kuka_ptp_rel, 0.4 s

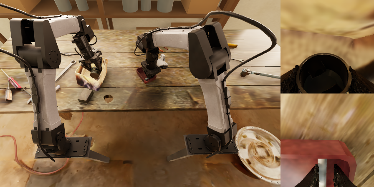R joints 33 131 104 -64 0 93, 365 -71 17, -1 -1 -100, -87 -49 2, 18. L joints -6 135 113 -80 11 0, 400 236 40, -22 -18 -96, -6 -98 19, 54. Camera -89 0 555, 54 -2 -84, -2 -100 1

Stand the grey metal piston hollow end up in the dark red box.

R: PTP_REL {A1 -1.26, A2 -1.85, A3 5.76, A4 -7.44, A5 0.07, A6 0.24}
R: GRIP(18.3)
L: PTP_REL {A1 -0.30, A2 -13.50, A3 -6.20, A4 4.65, A5 0.51, A6 0.99}
L: GRIP(13.5)
